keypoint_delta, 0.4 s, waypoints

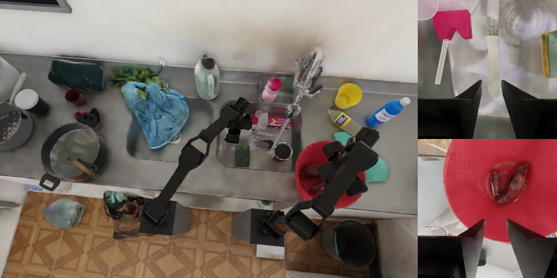R 466 895 178, 29 96 -8, -27 16 95, 31. L 133 1187 476, 24 96 16, -17 20 -96, 29. Camera 1240, -1 94 33, 100 1 0

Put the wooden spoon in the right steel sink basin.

R500500500501499496499501504 L465416484510496501495502494
